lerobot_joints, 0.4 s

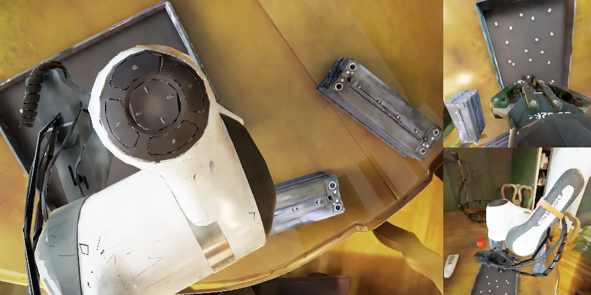R joints 11 39 10 -110 -11 148 99, 575 224 29, -1 2 -100, 95 30 -1, 22. Camera 583 223 681, -9 -15 -98, 2 -99 15
{"j1.pos": 10.7, "j2.pos": 38.8, "j3.pos": 10.1, "j4.pos": -110.0, "j5.pos": -11.2, "j6.pos": 148.3, "j7.pos": 99.4, "grip.pos": 25}

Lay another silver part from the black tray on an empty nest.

{"j1.pos": 12.8, "j2.pos": 40.0, "j3.pos": 8.3, "j4.pos": -109.2, "j5.pos": -12.3, "j6.pos": 148.9, "j7.pos": 102.1, "grip.pos": 25}
